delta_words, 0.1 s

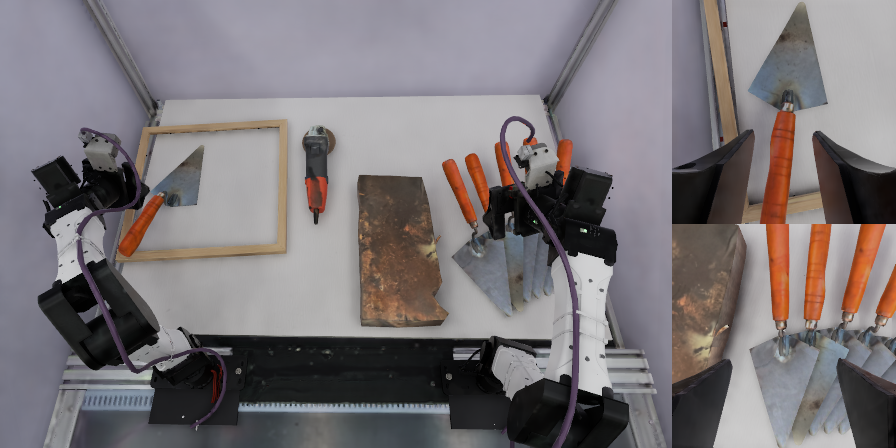R 316 751 419, -23 62 75, 96 1 29, 88. L -477 794 519, 10 54 84, 99 1 -13, 51. Camera 964, -3 88 47, 100 3 0

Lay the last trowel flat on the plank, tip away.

R right 0 L left 1 down 1 near 2 tipnear 1 cw 1 tipright 1 close 1
